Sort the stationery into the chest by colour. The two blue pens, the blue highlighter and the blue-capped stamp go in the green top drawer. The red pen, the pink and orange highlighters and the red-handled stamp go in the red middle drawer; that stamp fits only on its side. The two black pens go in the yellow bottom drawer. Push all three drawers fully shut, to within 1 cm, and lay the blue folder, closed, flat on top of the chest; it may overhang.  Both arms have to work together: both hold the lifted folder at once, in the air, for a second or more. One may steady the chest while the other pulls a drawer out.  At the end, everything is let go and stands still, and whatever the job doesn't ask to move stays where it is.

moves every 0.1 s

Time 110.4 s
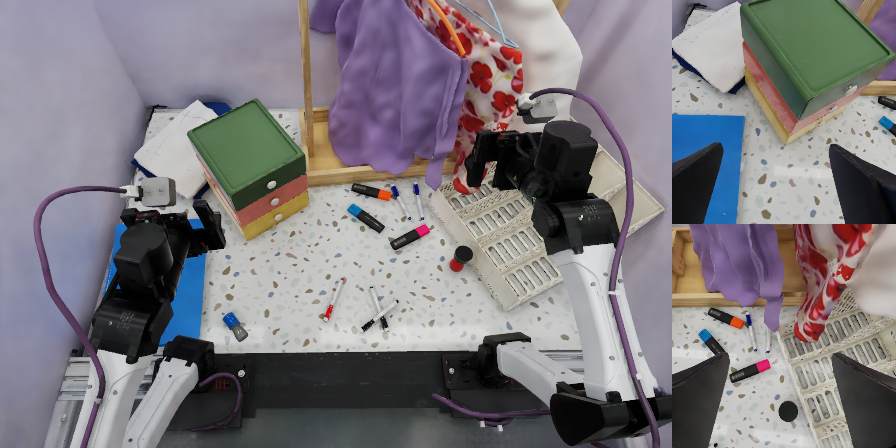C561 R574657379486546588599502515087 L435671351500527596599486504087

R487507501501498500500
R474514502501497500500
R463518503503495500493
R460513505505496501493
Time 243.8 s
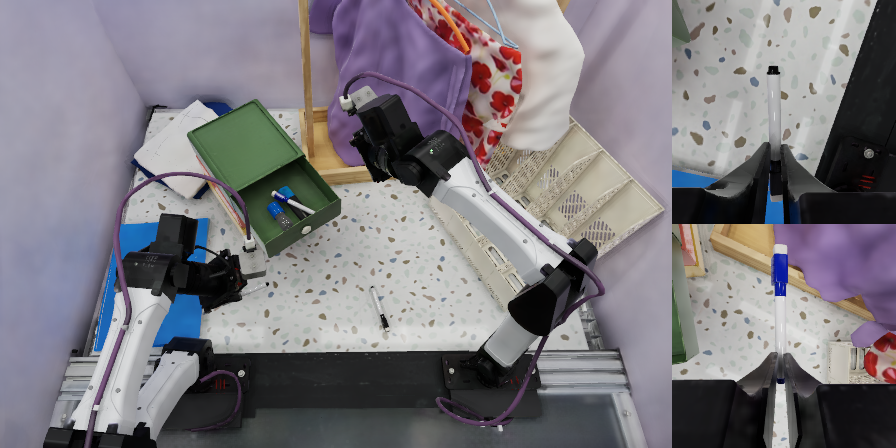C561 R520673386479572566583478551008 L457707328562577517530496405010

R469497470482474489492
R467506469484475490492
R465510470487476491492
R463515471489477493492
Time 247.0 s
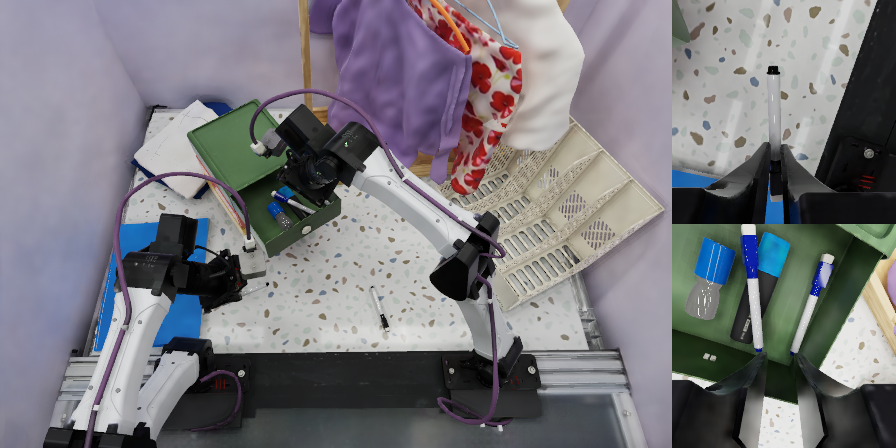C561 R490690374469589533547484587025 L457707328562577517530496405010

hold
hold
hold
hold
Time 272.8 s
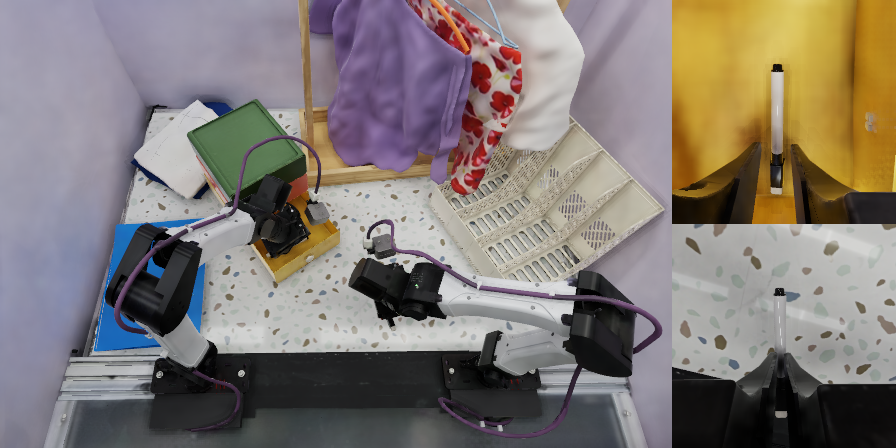C561 R529727330487590541595500532008 L473737370537589527548506413026

R500501502
hold
R501502501
R502502501
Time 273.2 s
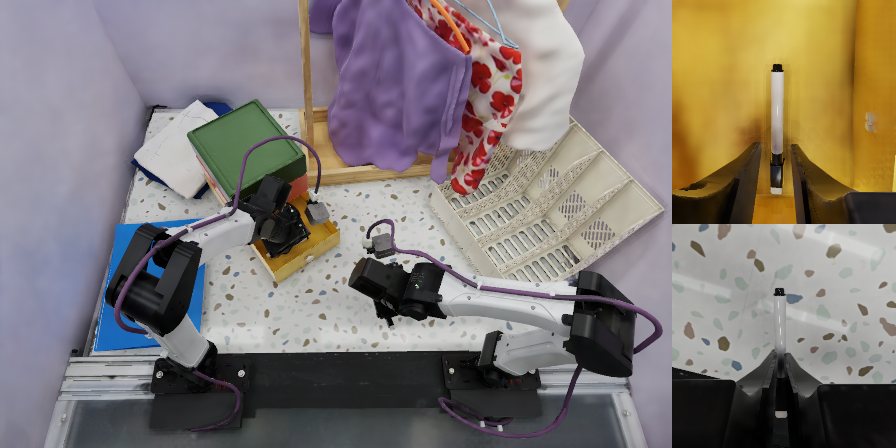C561 R529727330486590541595501532008 L473737370537589527548506413026

R502502501
R503502500
R503502500
R502502500
R502502499 L501484500
R502502499 L501469499
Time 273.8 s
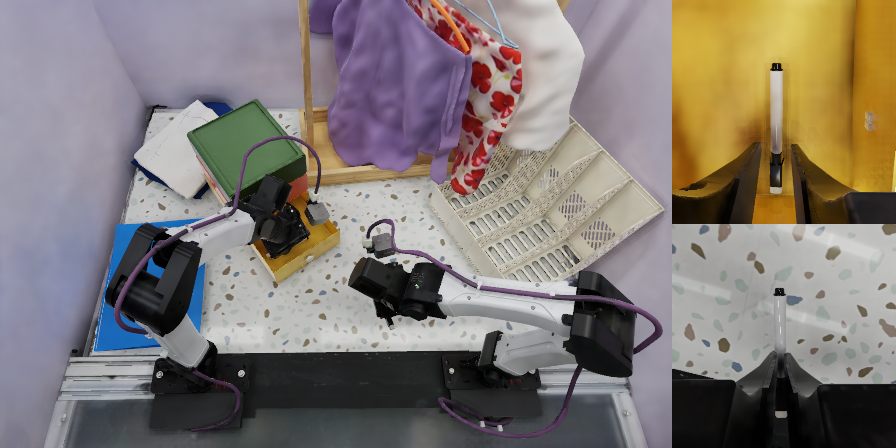C561 R528727330486590542595500532008 L472737369536590525548505413026

R502502499 L501449499
R502502499 L502431502502499499500
R502502499 L493438494503495498500
R502502499 L482455483501492499500
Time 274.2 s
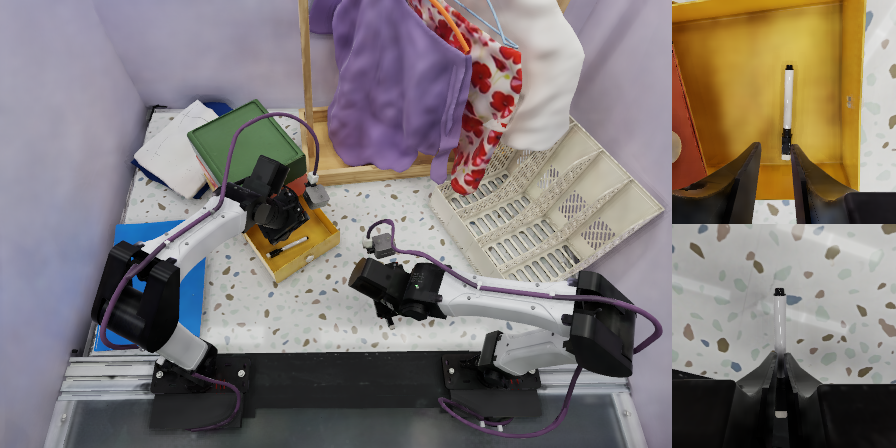C561 R529727330486590542595500532008 L473719370538587530550508414026

R502502499 L469477471499488501500
R501501500 L462489469498486501500
L456496469498483502500
L456496472499483501500
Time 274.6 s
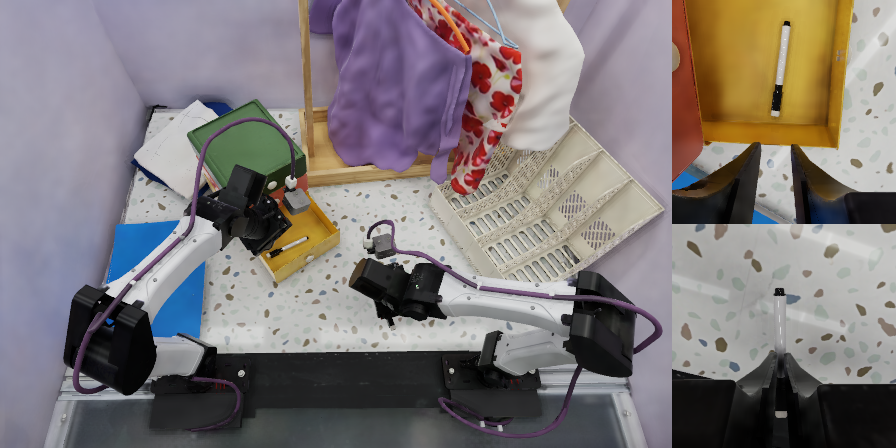C561 R529727330486590541595500532008 L463714361536587535560507420026

L458494474500484501500
L459495475500485501500
L458497476499488502500
L458499476498490502500
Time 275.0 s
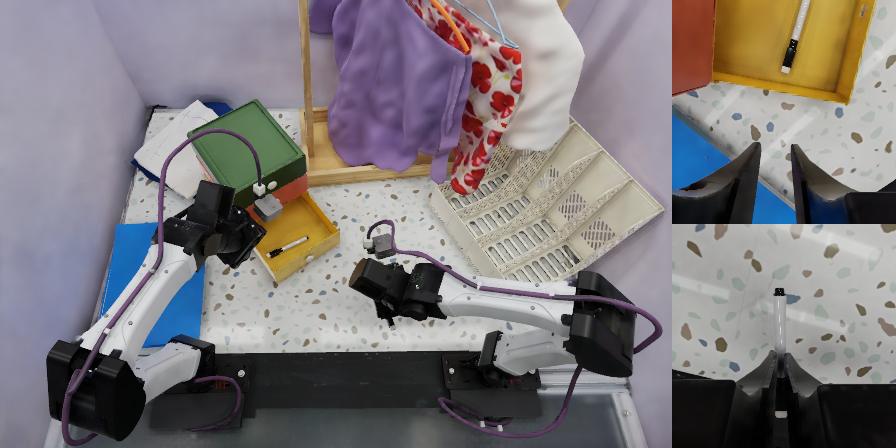C561 R529727330486590541595500532008 L451711353531585542572508431026

L458501476496494502500
L460502476495499502500
L461503476494504502500
L463505476493508502500
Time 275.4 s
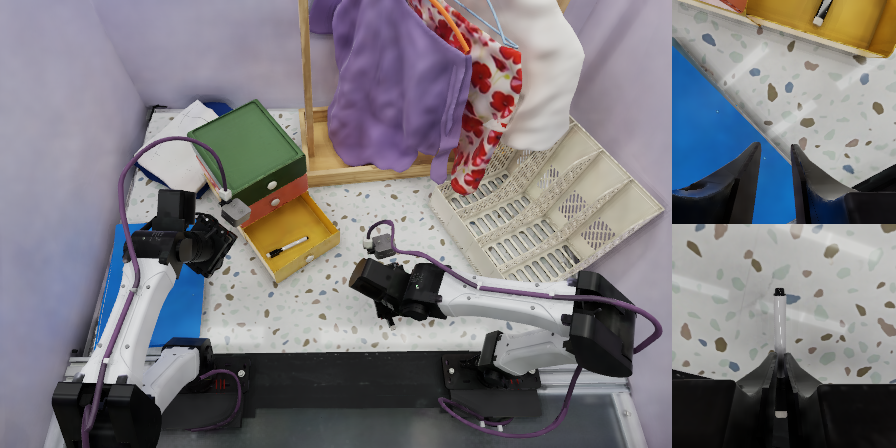C561 R529727330486590541595500532008 L436711347526587542579507439026

L464506477492511501500
L466505478492513500500
L467503481493512500500
L467499485494510499500
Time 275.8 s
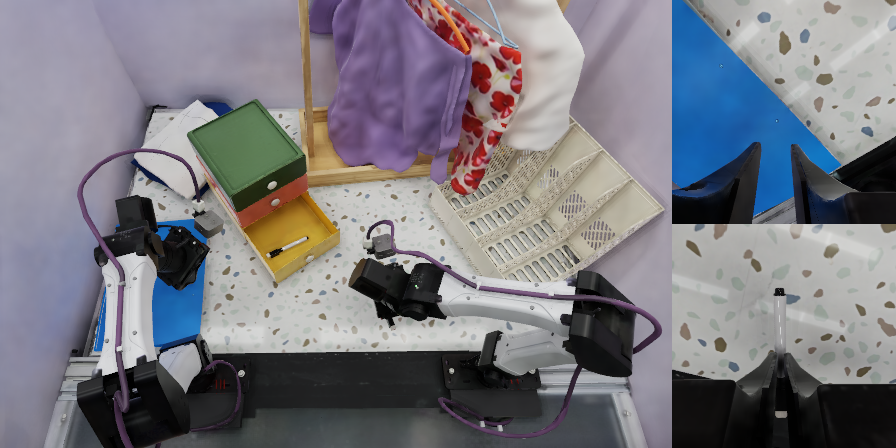C561 R529727330487590541595499532008 L425714341526590535578502438026

L468495488496506499500
L468495490497503499500
L469496490497497499500
L469496491497493499500
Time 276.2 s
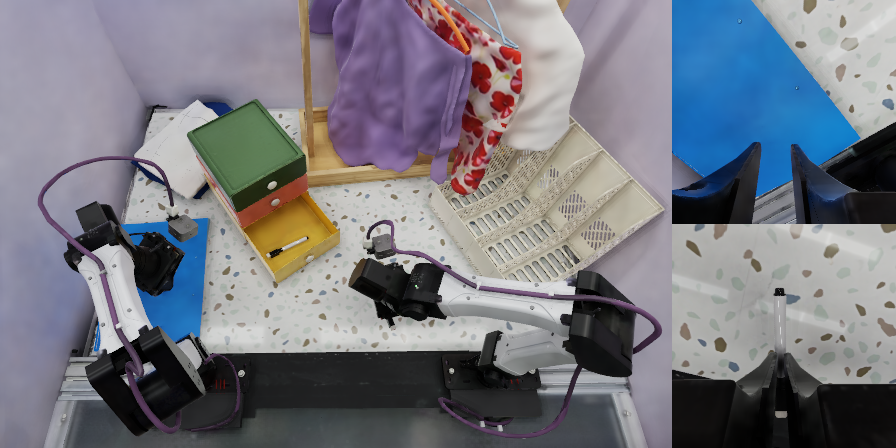C561 R529727330487590541595499532008 L412714336524592531582498442026

L480495495498495499500
L481495497499493499500
L482495497499492499500
L480495496498490499500
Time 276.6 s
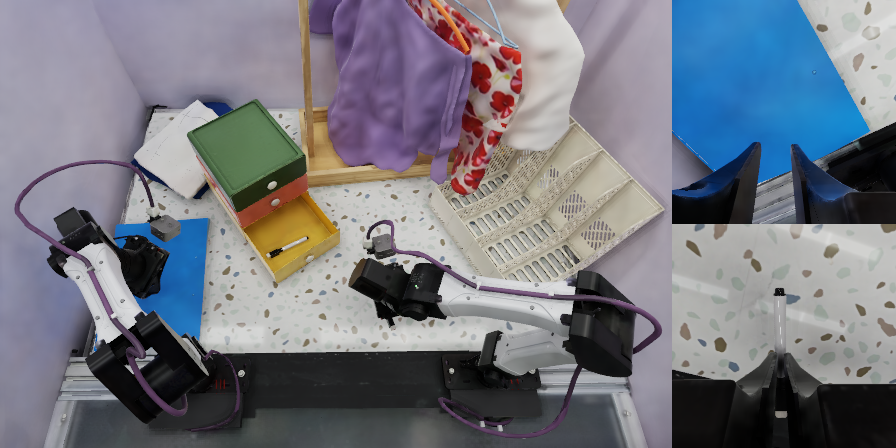C561 R529727330487590541595499532008 L405714334521592532587497451026

L484495498499492499500
L487495499499493499500
L488496499499493500500
L487496499499492500500
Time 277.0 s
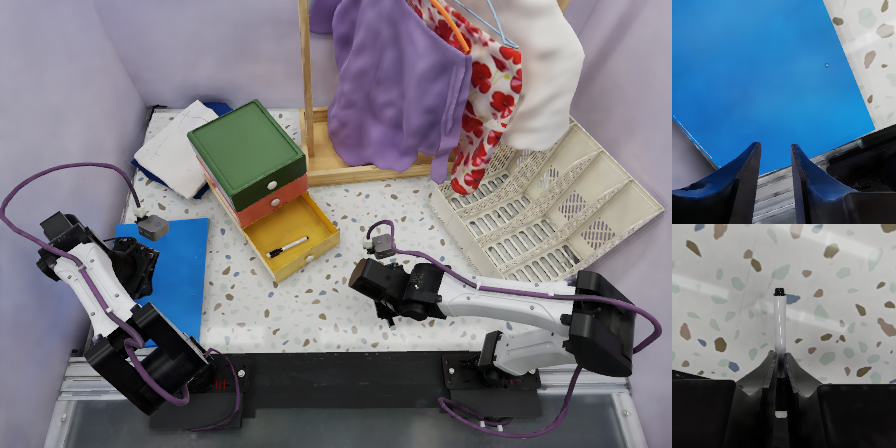C561 R529727330487590541595499532008 L402714333520592533590496457026

L486496499499493500500
L485495500499493501500
L484495500499493501500
L485495500499493501500
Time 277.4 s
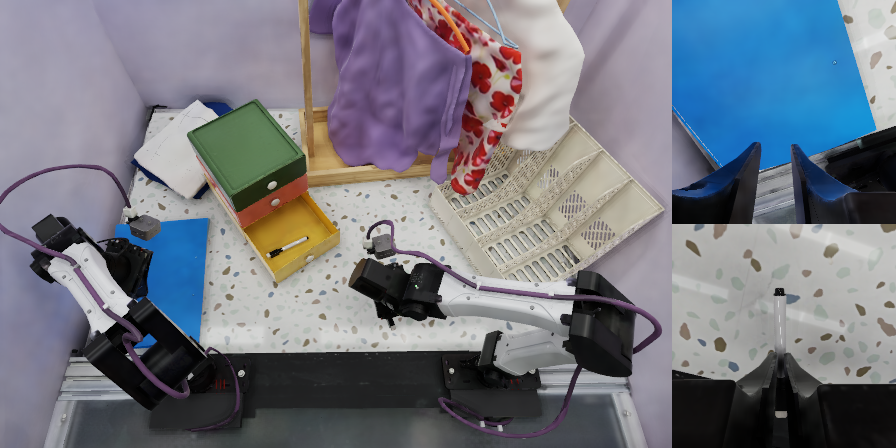C561 R529727330487590541595499532008 L399715332519592534593494463026

L487496501499495501500
L490496501499496502500
L492496502
L493495502
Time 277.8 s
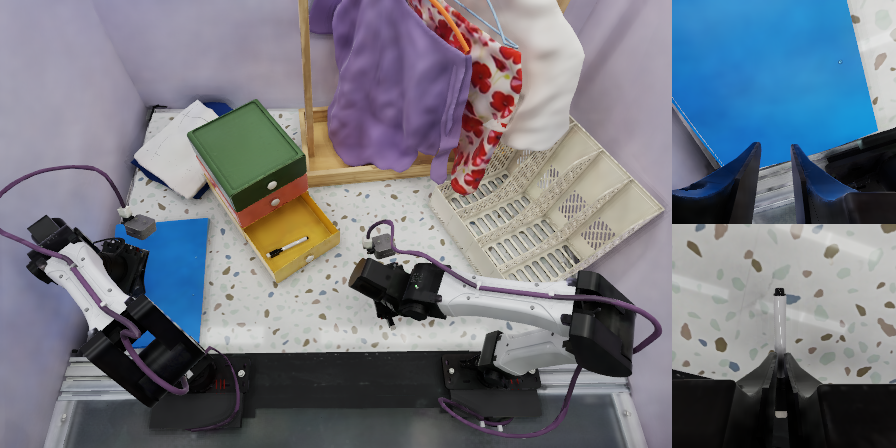C561 R529727330487590541595500532008 L398715331518592534594494467026

L493495502
L494495502
L495496501
L497499500
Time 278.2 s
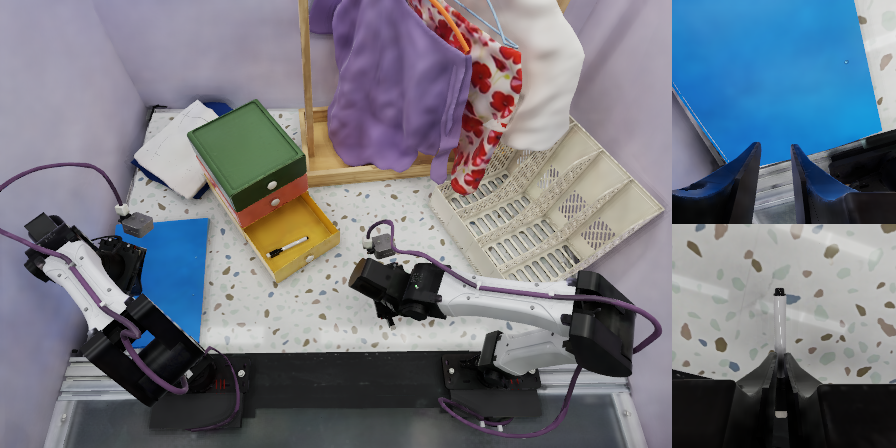C561 R529727330487590541595500532008 L396713332516593534595496468026

hold
hold
hold
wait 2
R488494507498506501492
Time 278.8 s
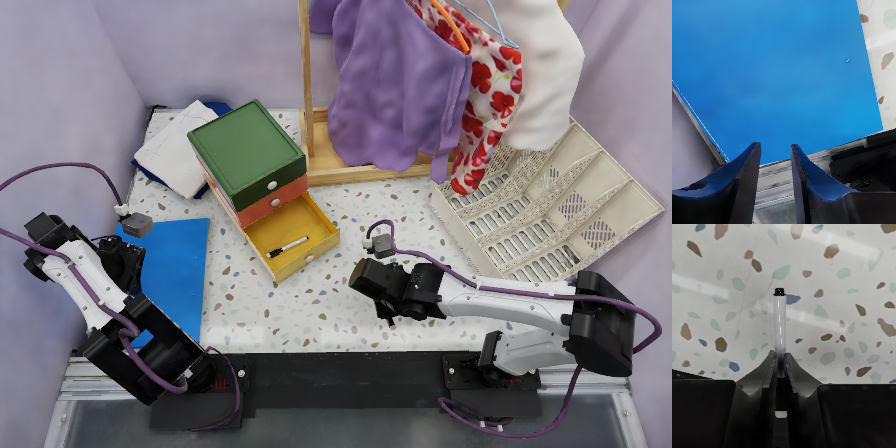C561 R529727330487590541595499532008 L396714332516593533595496468026

R477489514497511502492
R477489513497511502492
R478489516497514503492
R481489516496516503492
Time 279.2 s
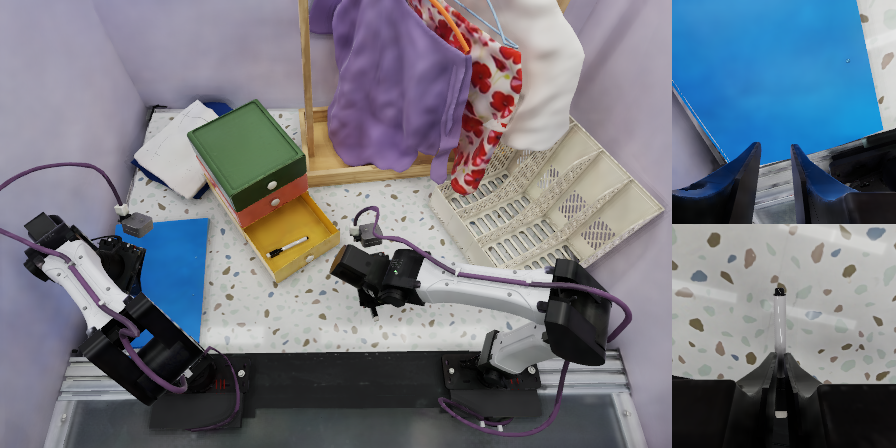C561 R520723335488591541597502524008 L396714332516593533595496468026

R486492514497514502492
R483491518498515505492
R485490520498516506492
R480487529499518509492
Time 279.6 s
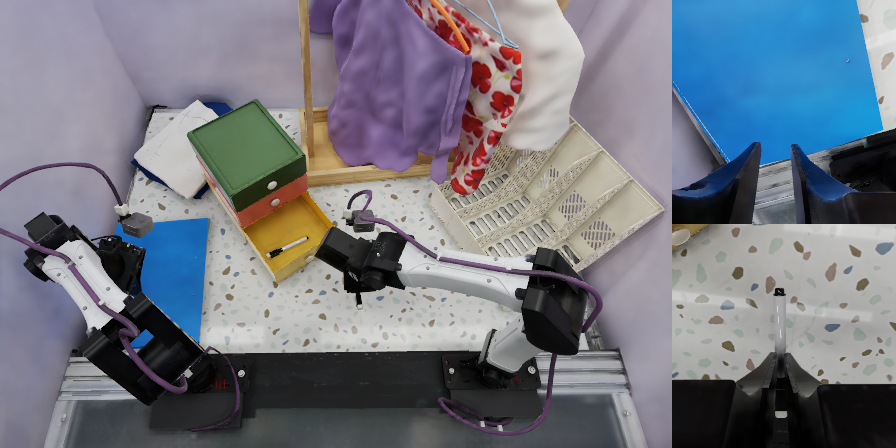C561 R513719341490591541599506511008 L396714332516593533595496468026

R477485534500519512492
R478488534500519512492
R477489534500518512492
R473493533500517512492
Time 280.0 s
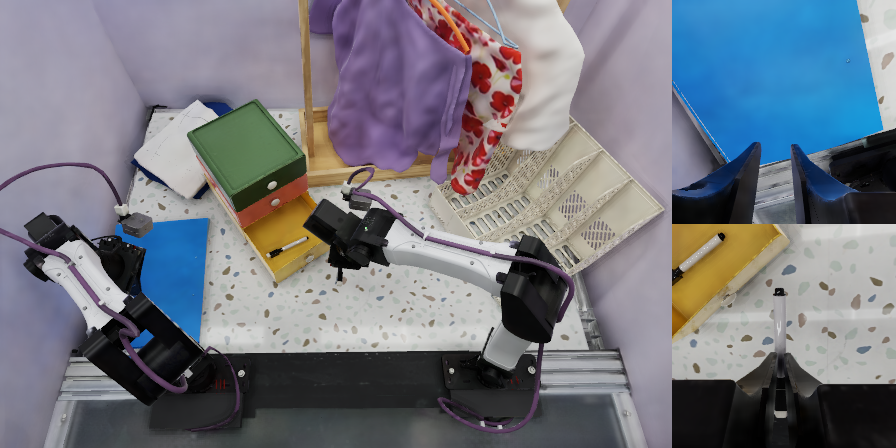C561 R506715352488589544598516495008 L396714332516593533595496468026

R472496532499516511492
R470500531498515509492
R468502531498515508492
R469504529497515507492
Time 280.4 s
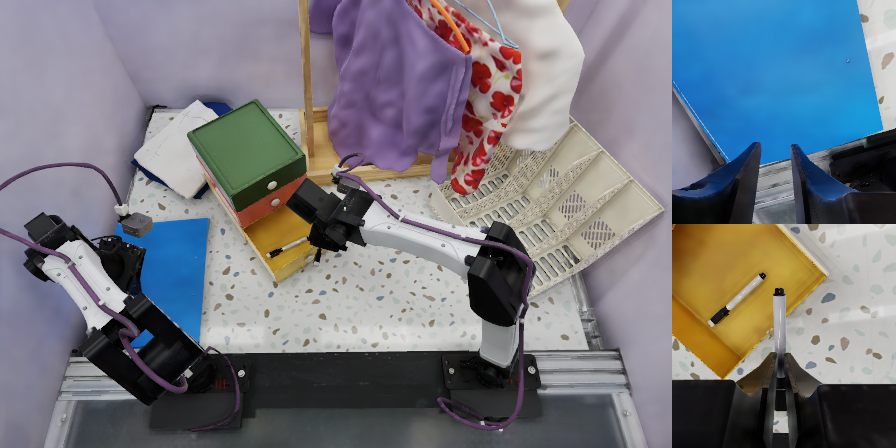C561 R495714363486588546595524482008 L396714332516593533595496468026

R471507527496514506492
R472508526496514505492
R473508526496514505492
R475509524496514504492
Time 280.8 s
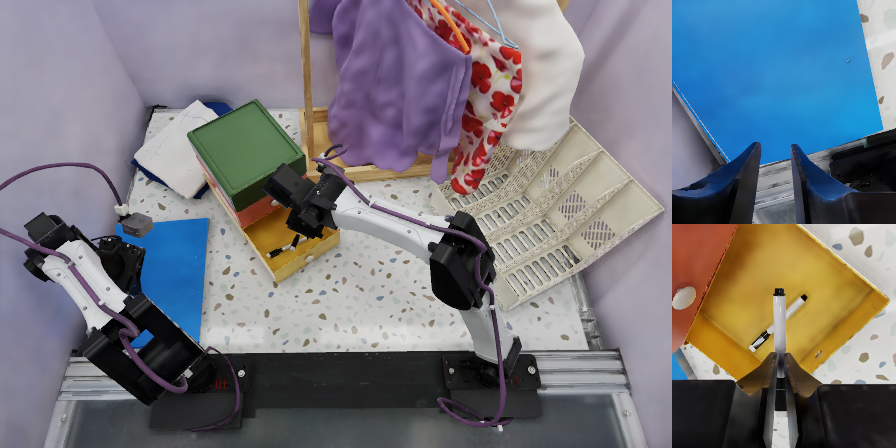C561 R485716371487588546592528472008 L396714332516593533595496468026

R477509523496513503492
R486511517496510502492
R494513510496508501492
R502516504496505499492
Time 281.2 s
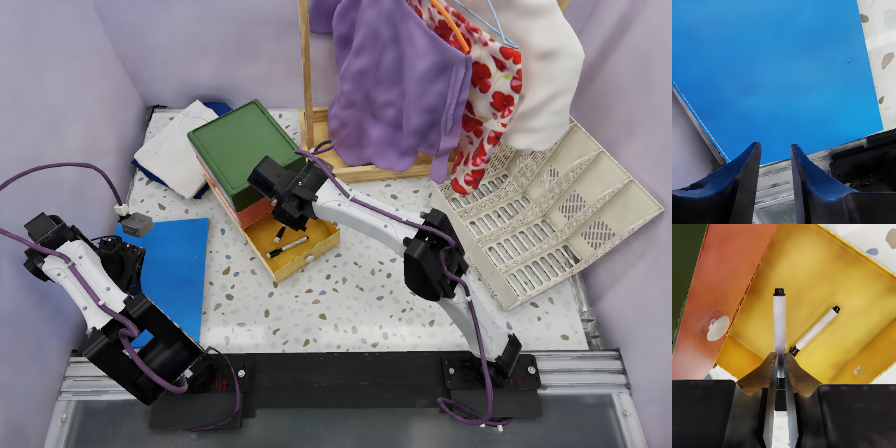C561 R478720377489589545588530463008 L396714332516593533595496468026

R501516503497504500492
R499520504498503501492
R499524505499503501492
R498528506
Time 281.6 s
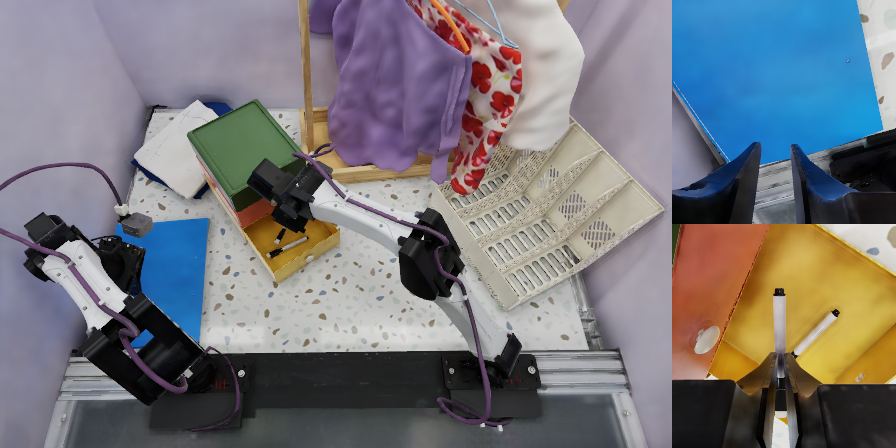C561 R477723377490589544588529462008 L396714332516593533595496468026

R499532505
R499529505
R500525504
R500520504
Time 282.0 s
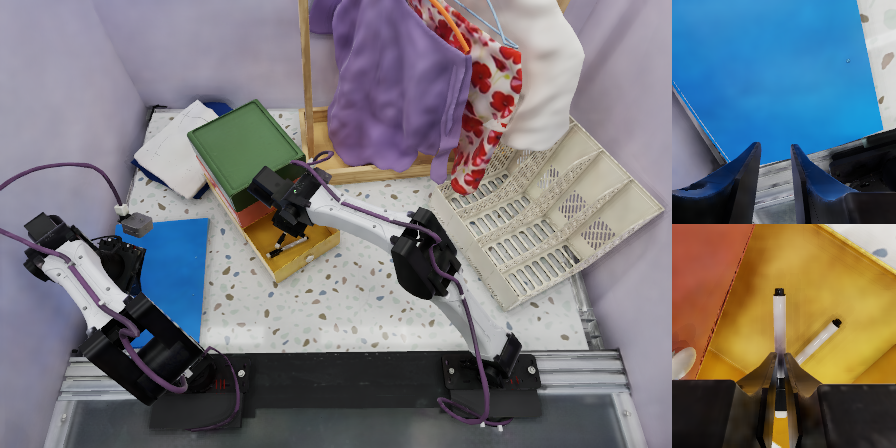C561 R477729378491589544588528462008 L396714332516593533595496468026

R502519503
R502517503
R504516502
R505515501
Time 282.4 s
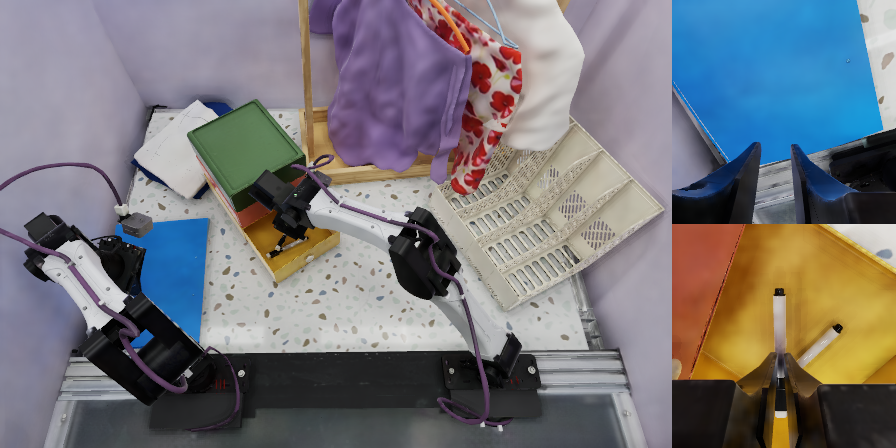C561 R477733378490589544588529462008 L396714332516593533595496468026

R507516500
R506511501
R503504503500502503492
R501499504501502503492
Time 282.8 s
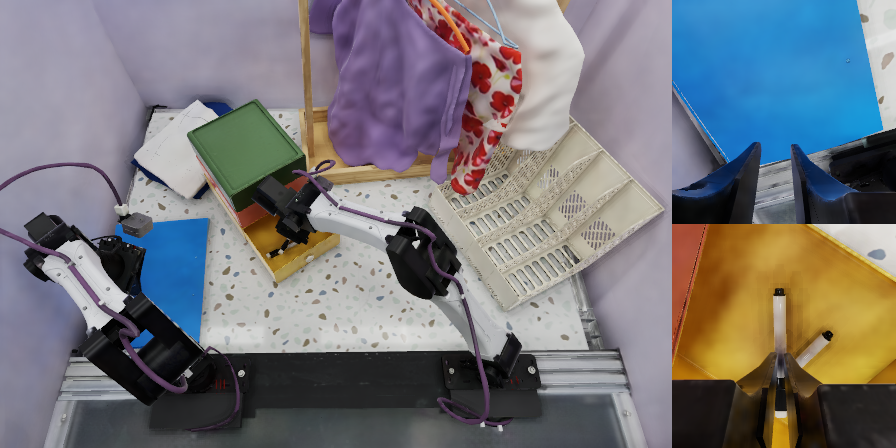C561 R478737377492590543588527461008 L396714332516593533595496468026

R501499503500502503518
R502499502500502502518
R502499501500502502516
R502499501
